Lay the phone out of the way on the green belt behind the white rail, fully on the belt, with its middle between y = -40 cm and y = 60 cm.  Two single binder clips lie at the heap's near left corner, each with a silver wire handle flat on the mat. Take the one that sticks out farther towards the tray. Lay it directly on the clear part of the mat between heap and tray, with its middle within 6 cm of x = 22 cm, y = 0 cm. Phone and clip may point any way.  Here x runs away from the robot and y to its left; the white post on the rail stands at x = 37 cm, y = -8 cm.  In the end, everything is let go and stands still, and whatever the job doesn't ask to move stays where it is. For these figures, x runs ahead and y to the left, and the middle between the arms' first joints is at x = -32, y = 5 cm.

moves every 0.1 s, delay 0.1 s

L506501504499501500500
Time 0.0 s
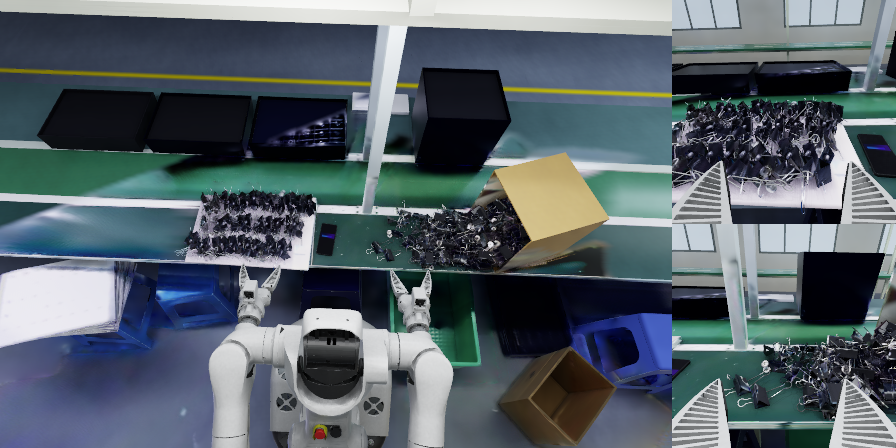C562 R569818372503536593600497498119e543763215 L436819379500539592600501499119e433762216

L512503509498503500500
L521503517497505500494
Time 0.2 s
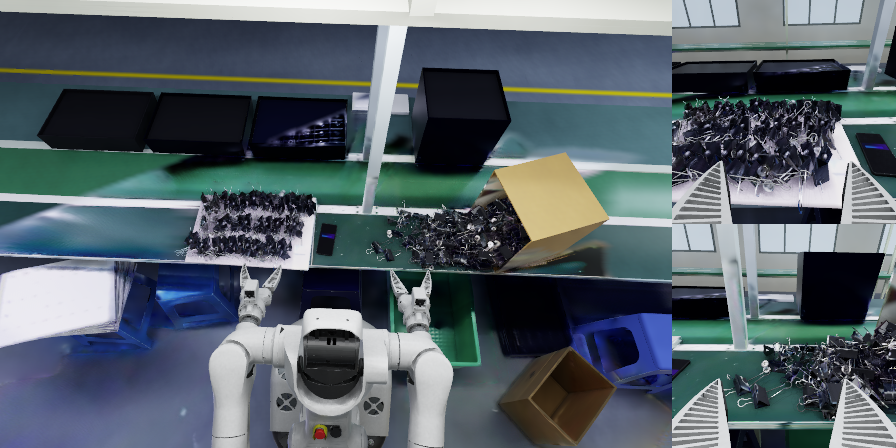C562 R569818372503536593600497498119e543763215 L438820380502541591600500498119e432765218

L528504522497506500494
L528502522497506501500
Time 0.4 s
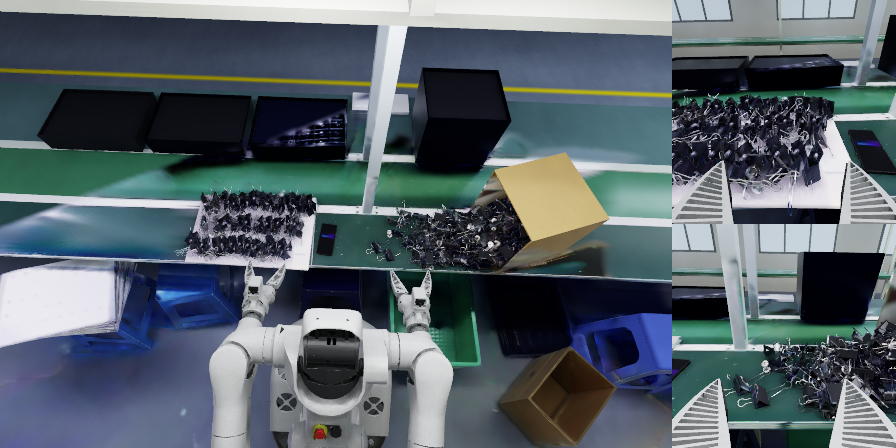C562 R569818372503536593600497498119e543763215 L444822383506544590600500493113e430771222

L526502523497506501494
L527502524497506501494
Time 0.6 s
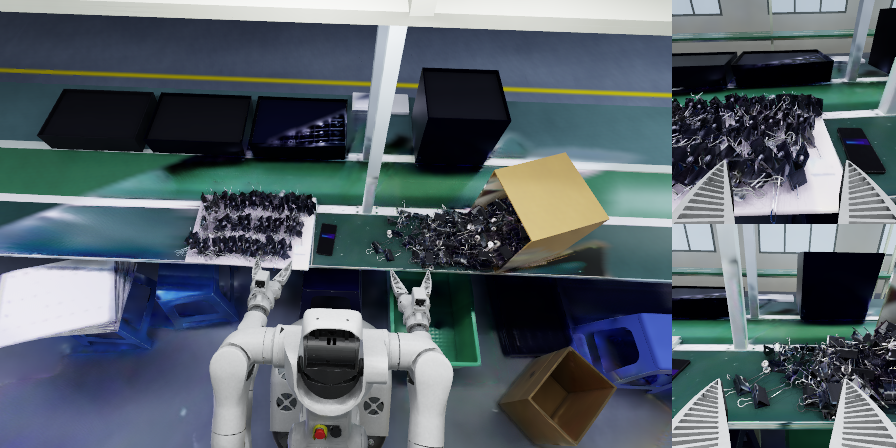C562 R569818372503536593600497498119e543763215 L450823387510546588599500489110e428780228

L529502525497506501500
L518499518498504501500
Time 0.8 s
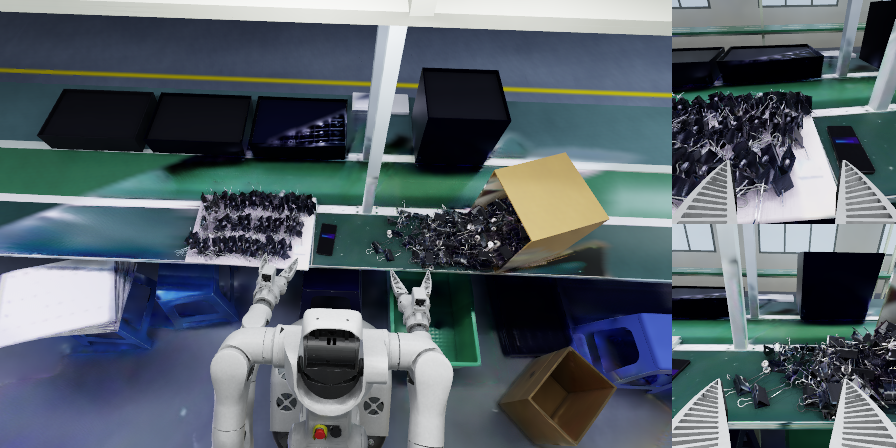C562 R569818372503536593600497498119e543763215 L457825391513549586599500485106e426787235

L516499518498504501494
L523503521497505501494
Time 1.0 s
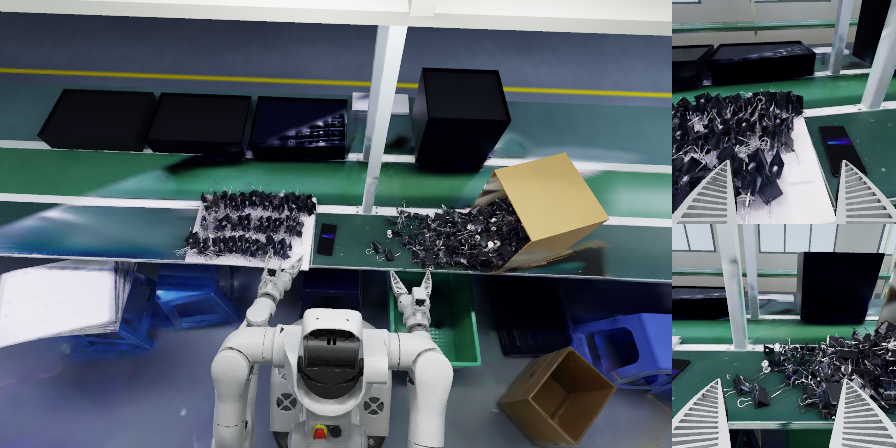C562 R569818372503536593600497498119e543763215 L460825393515551585598500482104e425794243

L528504525497506501500
L516501518499503502500
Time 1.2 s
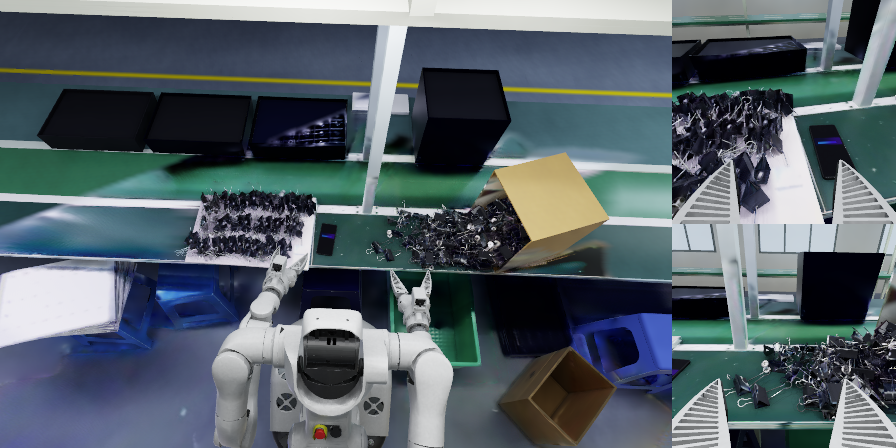C562 R569818372503536593600497498119e543763215 L466826397519553582597499478100e425799251

L514504517499501502495
L521511519497500501495
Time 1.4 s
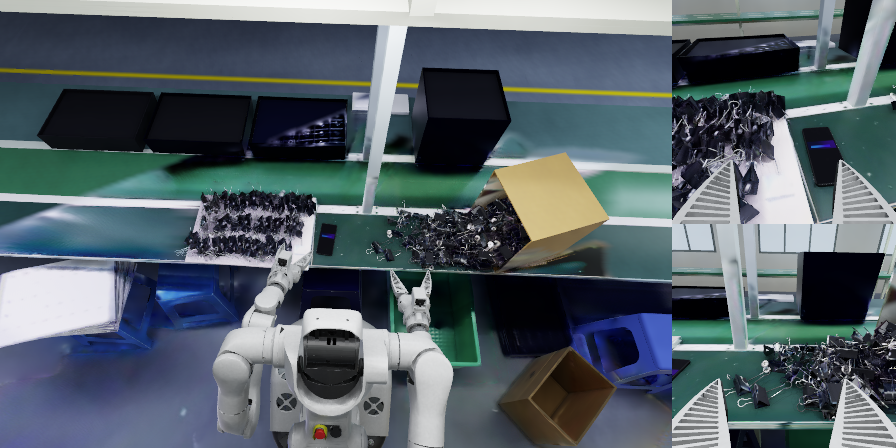C562 R569818372503536593600497498119e543763215 L470827400520554582597500477098e426804259

L525513523496500501500
L514505517
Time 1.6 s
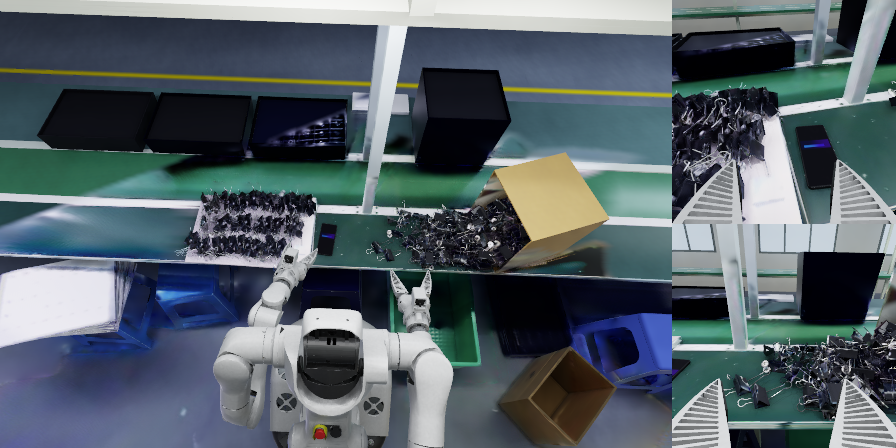C562 R569818372503536593600497498119e543763215 L475830403520557580597500476095e428807265

L513507516498498501494
L518515517497497501494
